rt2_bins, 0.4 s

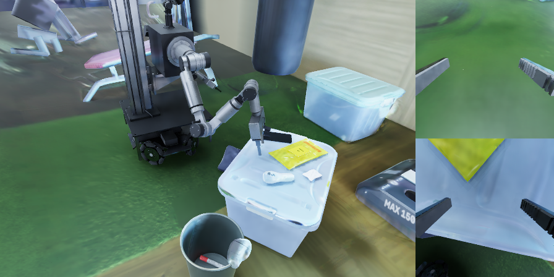R 280 -696 400, 18 -16 -97, -67 -74 0, 91. L 595 389 217, 75 1 -66, -1 -100 -3, 92. Base. Camera -351 -1460 1104, 34 75 -56, 91 -42 0

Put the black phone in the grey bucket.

0 200 171 128 130 131 132 0 128 128 128 128 128 128 0 128 128 128
